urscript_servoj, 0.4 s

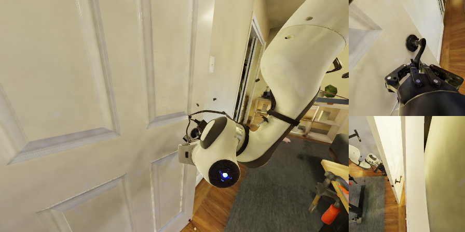R joints 18 44 7 -108 -101 115 14, 677 92 98, 67 -65 -37, -68 -32 -66, 18. Camera 413 529 421, 62 -71 -32, -75 -66 1
servoj([0.3154, 0.7701, 0.1192, -1.8776, -1.7694, 2.0087, 0.2473])
rq_move(203)

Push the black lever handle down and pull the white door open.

servoj([0.2557, 0.4159, 0.2145, -2.3033, -1.8274, 2.2554, 0.7500])
rq_move(255)
